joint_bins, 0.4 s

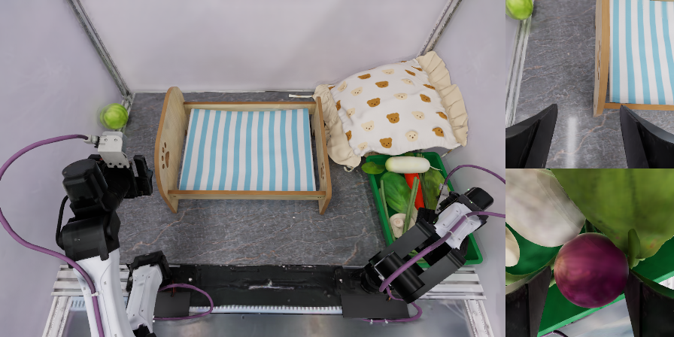R joints -55 69 40 -47 5 -33, 87 -485 53, 6 -24 -97, -38 -90 20, 76. L joints 14 37 64 -54 13 7, 201 320 301, 90 0 -44, -1 -100 0, 67. Camera -161 9 949, 50 3 -87, 1 -100 -3

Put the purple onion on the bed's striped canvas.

128 128 129 127 128 129 132 128 128 128 128 128 128 201
